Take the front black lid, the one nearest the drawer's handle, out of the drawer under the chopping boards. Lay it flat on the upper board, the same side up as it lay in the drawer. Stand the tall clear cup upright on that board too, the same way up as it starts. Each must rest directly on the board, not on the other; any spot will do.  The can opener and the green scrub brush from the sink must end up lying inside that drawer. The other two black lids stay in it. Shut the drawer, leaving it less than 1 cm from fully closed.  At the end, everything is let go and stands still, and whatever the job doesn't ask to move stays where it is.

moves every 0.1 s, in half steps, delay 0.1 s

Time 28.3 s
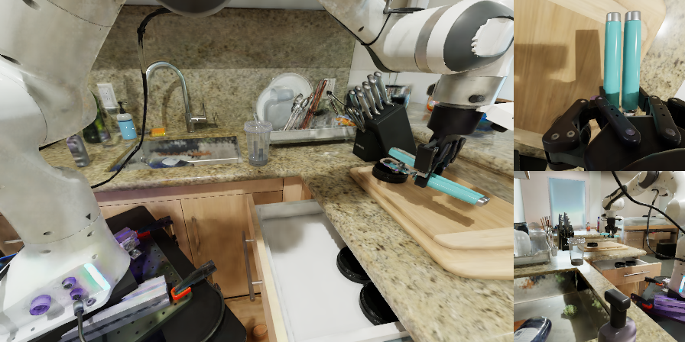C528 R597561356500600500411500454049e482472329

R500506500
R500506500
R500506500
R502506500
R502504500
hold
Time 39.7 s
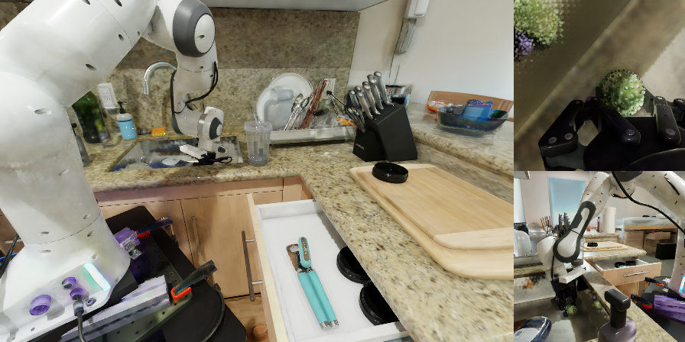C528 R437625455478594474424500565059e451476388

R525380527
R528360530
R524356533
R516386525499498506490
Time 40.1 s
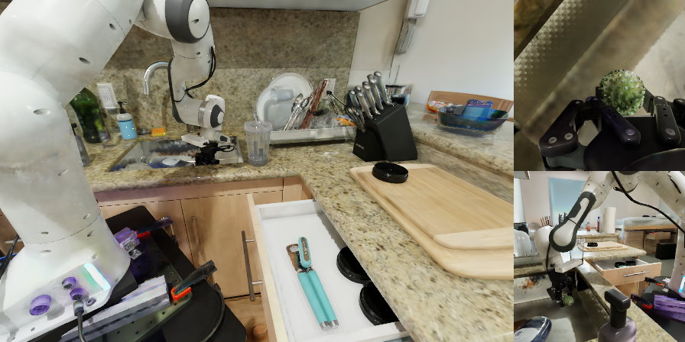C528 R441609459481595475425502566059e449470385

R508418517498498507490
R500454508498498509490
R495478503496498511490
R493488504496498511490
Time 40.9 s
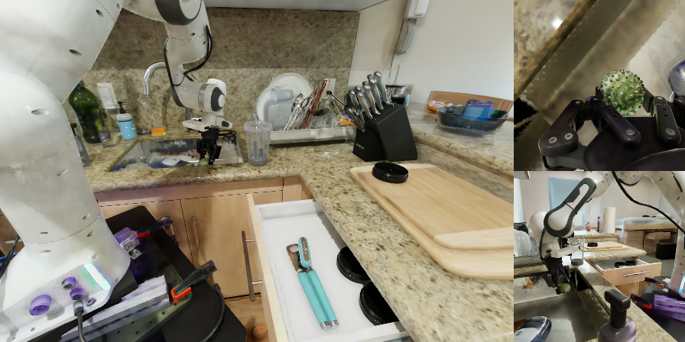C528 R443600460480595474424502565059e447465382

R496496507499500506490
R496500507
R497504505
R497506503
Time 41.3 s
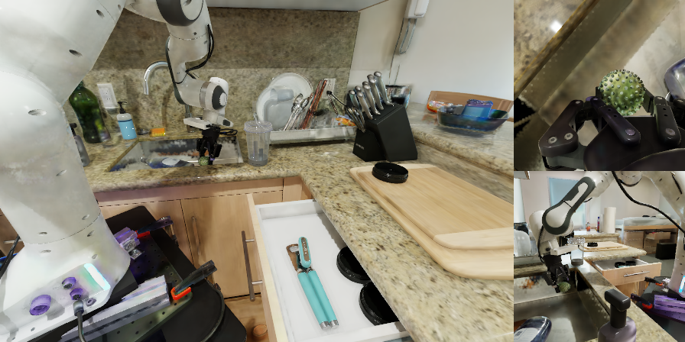C528 R443599461478594474424500565059e448465381

R498504500
hold
hold
hold
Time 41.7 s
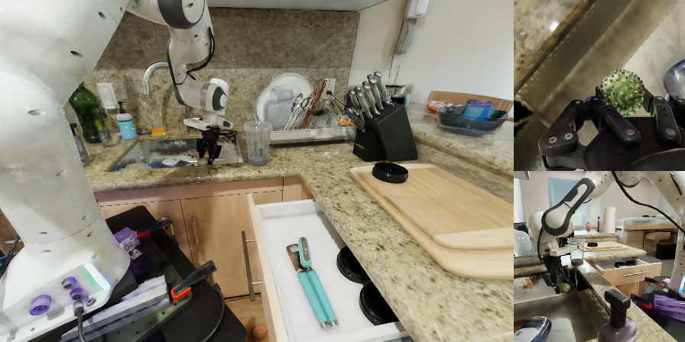C528 R442599461477594474424500565059e448466382

hold
R504480501
R505460505
R513412509
R517368510
R526350490501498496490
R532350463502498493490
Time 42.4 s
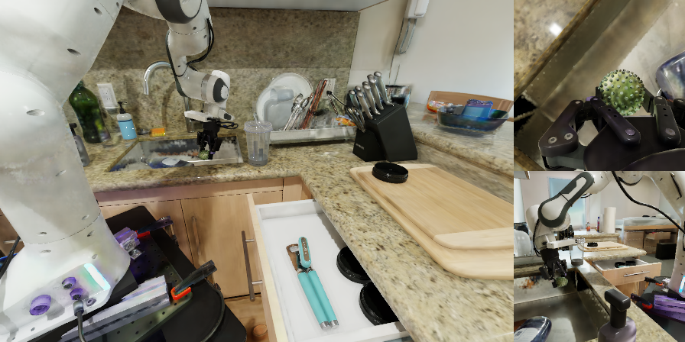C528 R444586464477594474424499565059e446461378

R538392409505496488490
R541436361509494486490
R546476316510492483490
R551500294513494478490
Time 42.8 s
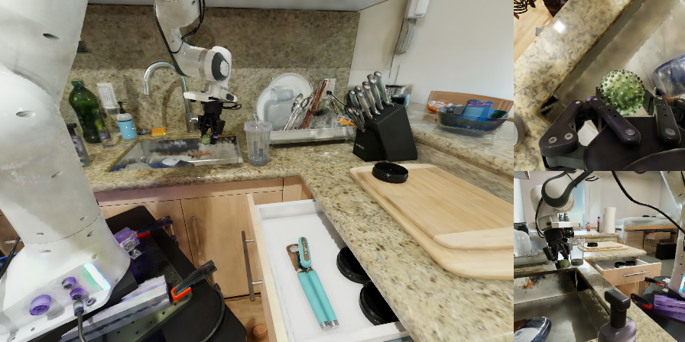C528 R449573456480595476423500564059e441451369

R565508289517494475490
R577510290519494475490
R596508302517496477490
R611506313518496481490
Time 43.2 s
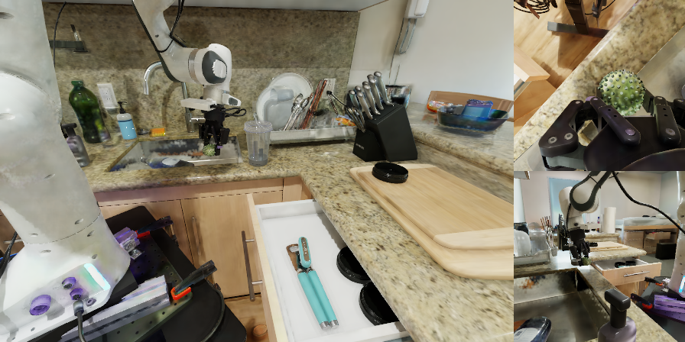C528 R461575427488598482421502561059e431439353

R627508334517498484490
R635510350517498486490
R640512366516498488490
R645514375516496488490
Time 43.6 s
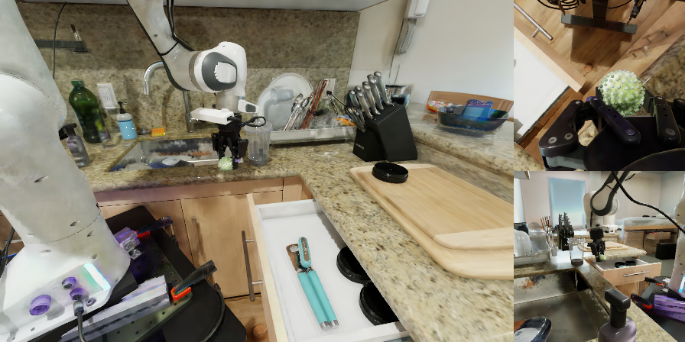C528 R478577407492599487420501561059e426436344

R649514382514496488490
R652514387514494488490
R652518396512494489490
R656520403512494489490
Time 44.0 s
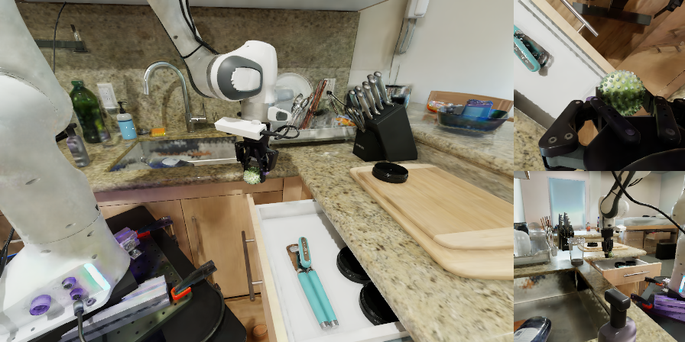C528 R502578387496600495420500560059e432436340

R636546424510494491490
R617570441508496492490
R577614469505496495490
R547648489
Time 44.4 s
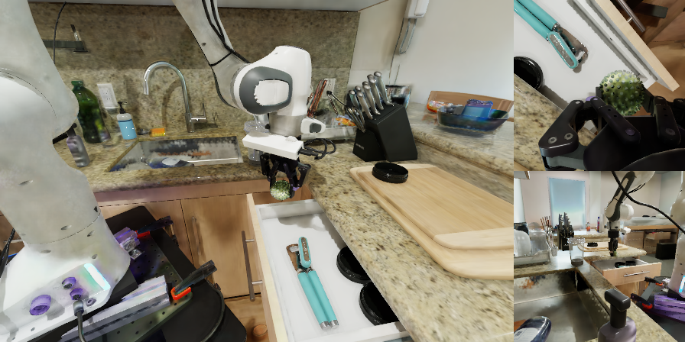C528 R519585375499600499419499559059e443440340

R527654500
R519646502
R519612502
R521580503
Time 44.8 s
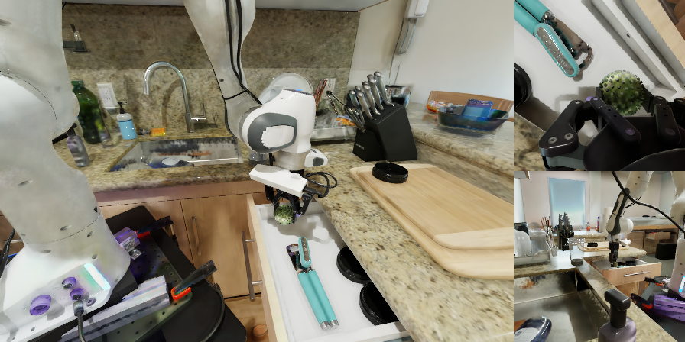C528 R520604375497600500419498559059e457448343

R521552503499498494490
R521536503498500492490
R519520502498500492490
R515510501500500492490
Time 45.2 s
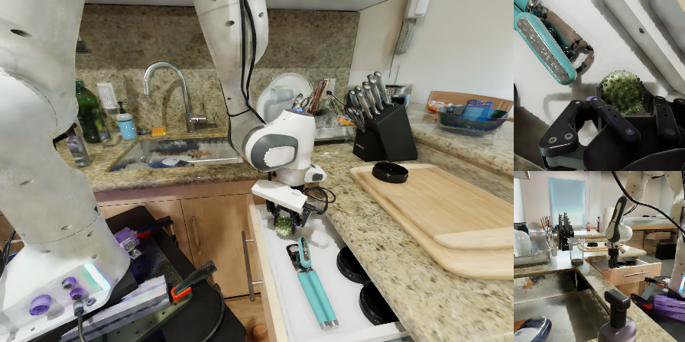C528 R521613375497600500419497558059e464454346

R512502499500500492514
R512498499498500492513
R512496497499500494513
R510498498499500494507
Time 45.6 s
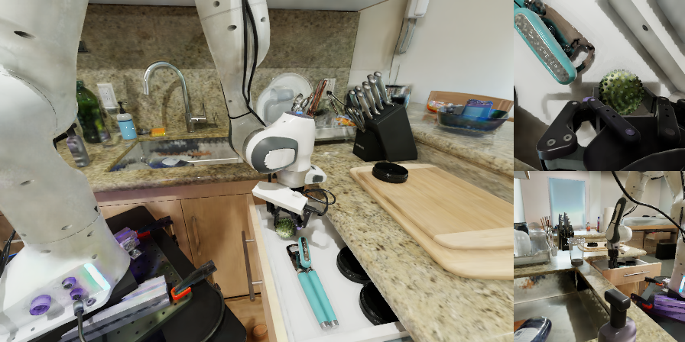C528 R522614376498600500418498558072e465455347

R508498498
R506498499
R506498499
R504498499
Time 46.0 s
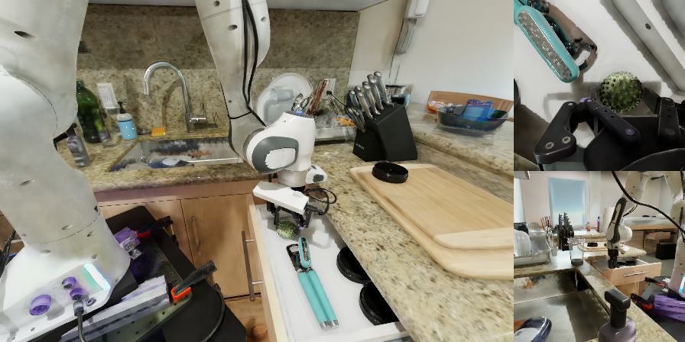C528 R522614376499600500418499558072e465455347

hold
hold
hold
R497500497
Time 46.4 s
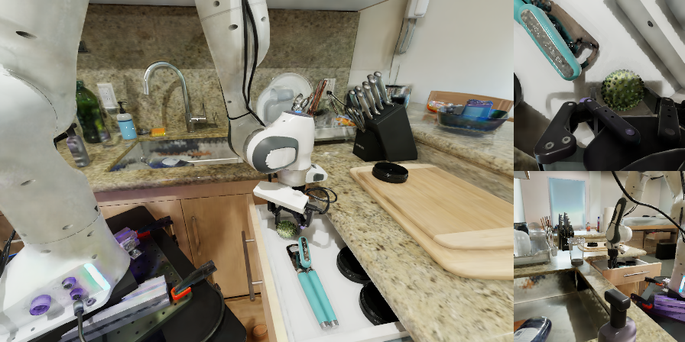C528 R523614376500600500419500558072e465455347

R497500497
R495500497
R496500499
hold
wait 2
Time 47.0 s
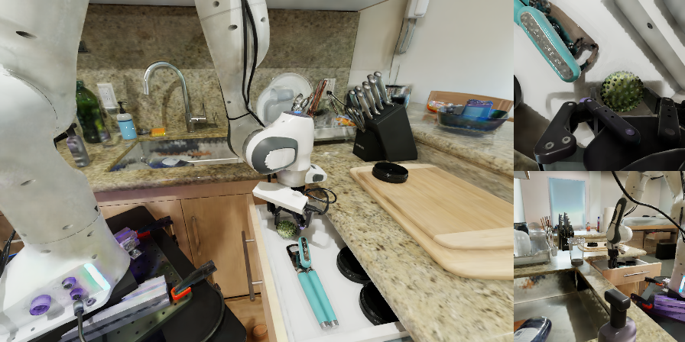C528 R523614375500600500419500558072e464454347

hold
R496480499
R494460499
R485418495
R473382492
R446362474501520504484
R424354459503542505484
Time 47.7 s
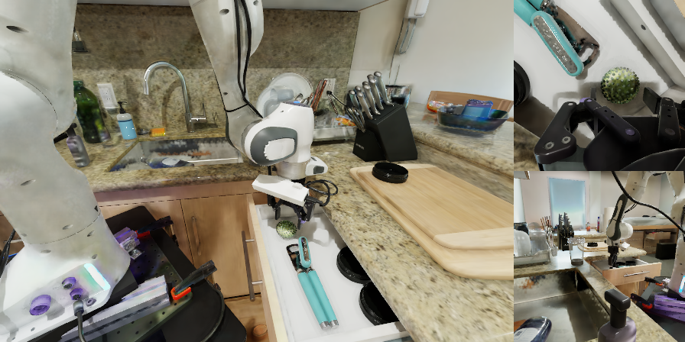C528 R522604375501600500419501559069e456449344

R383378433506566507465
R352404414506582507474
R327442404506586507460
R318468402503588505465
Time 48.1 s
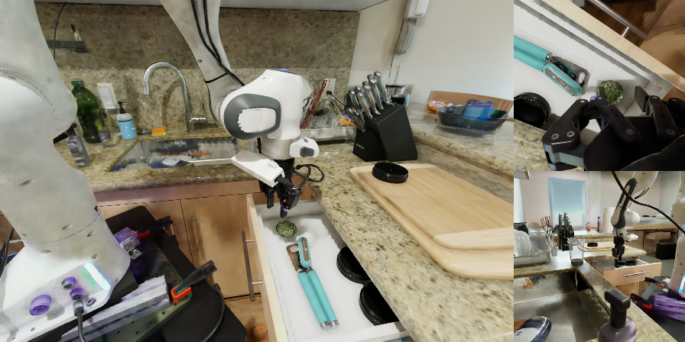C528 R507590366499600502445498584039e438438338

R342496415502578501461
R372516430501570498471
R418554450500548498481
R452584464496528501491
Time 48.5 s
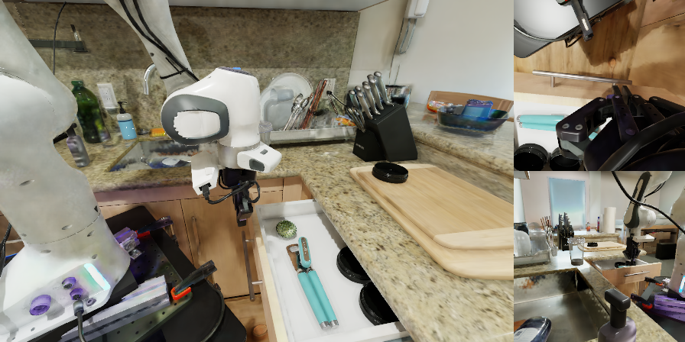C528 R486592355499600502478498597001e428434334

R481602480497514503500
R497616488497508505500
R518598498499504502500
R536576504500502500500
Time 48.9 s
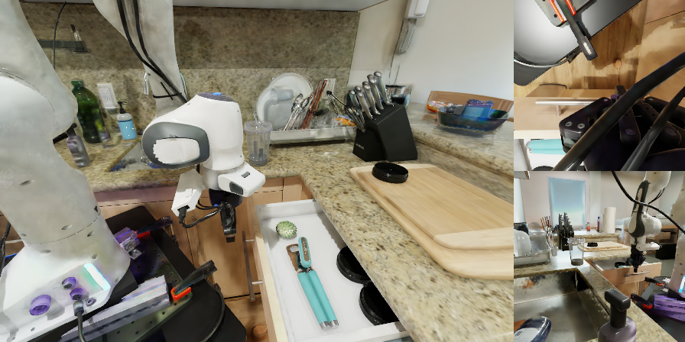C528 R482602352501600501483499598000e436437337

R551550508501502498500
R560530510502502493500
R583518513503500487500
R604514514504500481500
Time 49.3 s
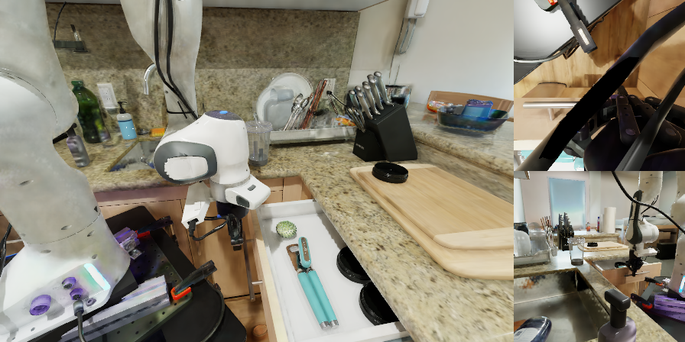C528 R487609353503600501484500599000e449443341

R631512516506500474500
R657512520505500468500
R672512522506498466500
R679512525506498464500
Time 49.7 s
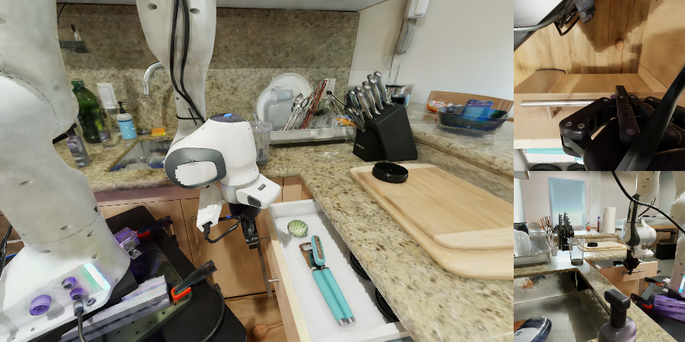C528 R499610355514599503485499599000e455446342

R679514525504498464500
R676514523504498464500
R672514522504498464500
R666514522502496465500
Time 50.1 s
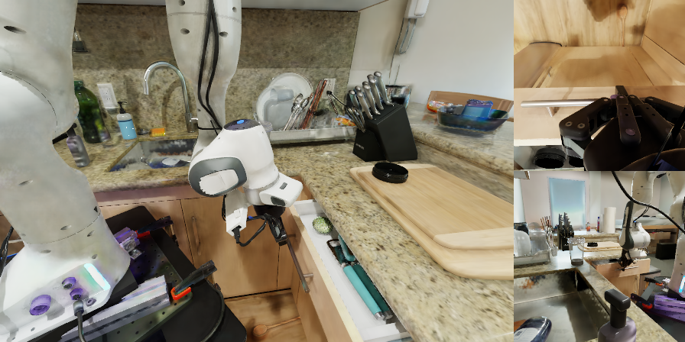C528 R520610359530595506485499599001e463453344

R642514519501496471500
R621514516500496475500
R600514513500496482500
R587512510499496486500
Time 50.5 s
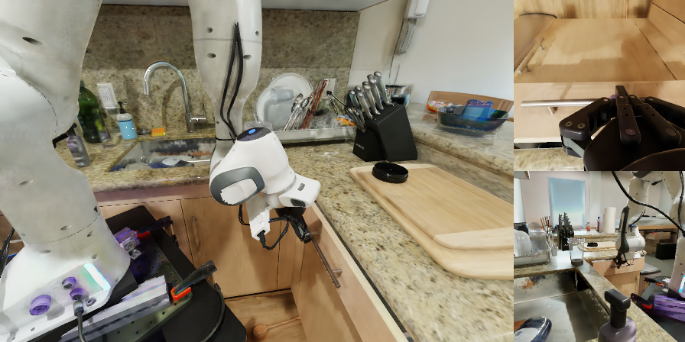C528 R536610361543590507485499599001e470460346

R576512507499496488500
R569510506499496488500
R556506503498496490500
R546504501498496492500
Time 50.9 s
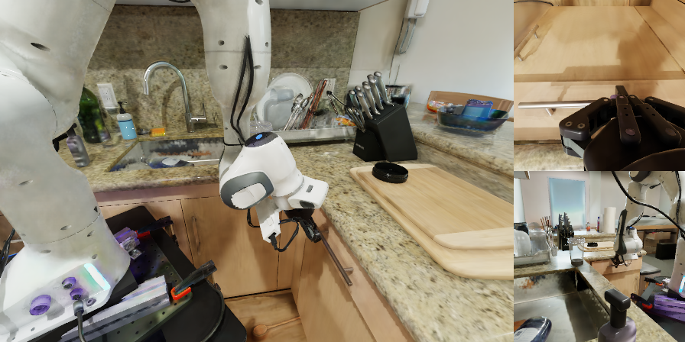C528 R543612363547588508485499599001e473464347

R537504499499496494500
R533502498497496495500
R532502496497496495500
R530500497497496495500
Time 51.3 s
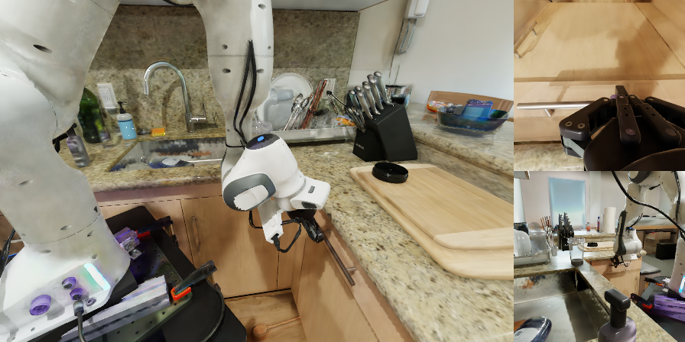C528 R544612363548588508485499599001e474465347

R528500497
R524500496
R516500496
R507500494
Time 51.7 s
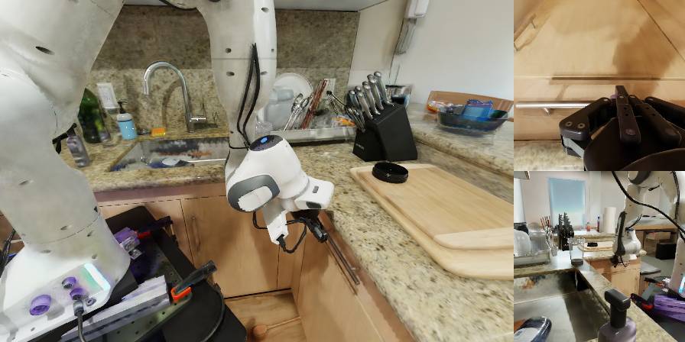C528 R547613363549587508483501599001e475466347

R505496497
R503494497
R504494499
R504494499
R504494499
R502494500
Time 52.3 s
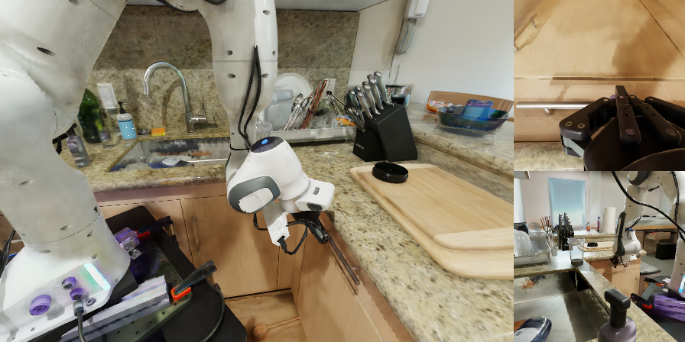C528 R548613363549587508483501599001e475467348

R502494500
R502494501
R502494501
R502494501
R488482501501500504500
R475470500499498506500
R447436500498492517514
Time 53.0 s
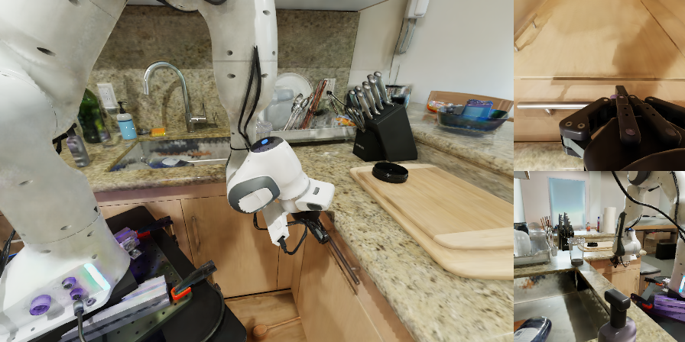C528 R548613363549587507484501599001e473464347

R418406503496488526506
R422370525496480536507
R426348542496476544500
R422346560493472555508
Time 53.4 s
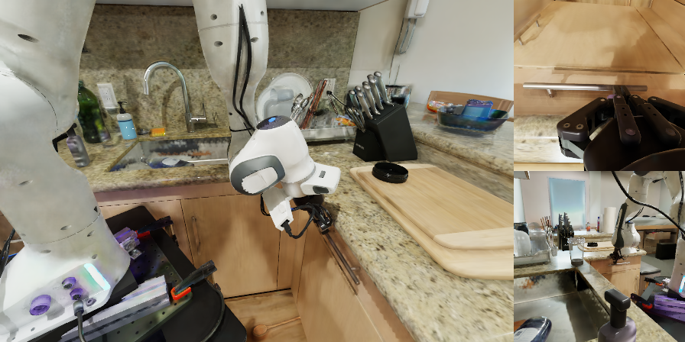C528 R546602365541591509478501598009e465455345

R435342571490470554505
R434346586485470547509
R429360591481472540505
R411386600483474525509
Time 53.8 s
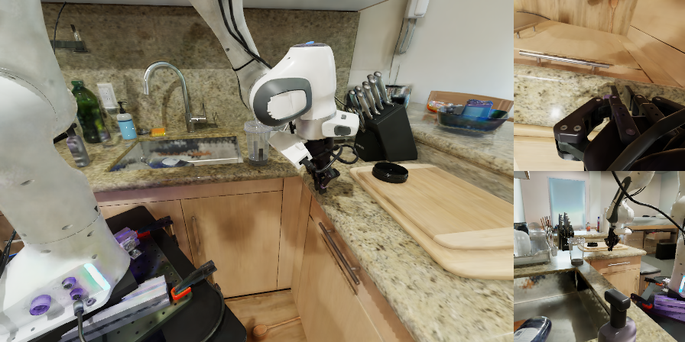C528 R543571379518598511462497592021e443440339

R397404603487478513505
R385418606491480506509
R377422606492482502505
R377420604494482501508
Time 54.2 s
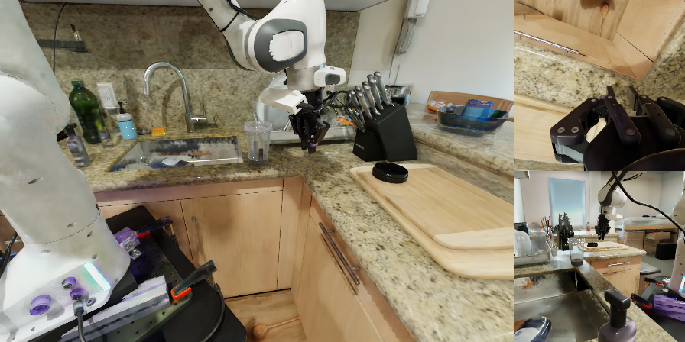C528 R535554397517598513451497587029e432436338

R376418602494482499500
R380434599494482499509
R382450600494482499506
R392498590494484499508
